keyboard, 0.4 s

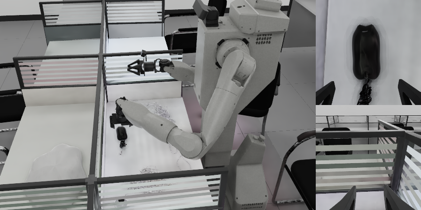R -168 984 1828, -100 4 -5, -5 1 100, 36. L -200 1197 1542, -8 92 38, 98 1 18, 82. Camera 1290, 0 56 83, 100 0 0

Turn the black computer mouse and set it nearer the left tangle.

R> x1 L> a5 f2 s6 q2
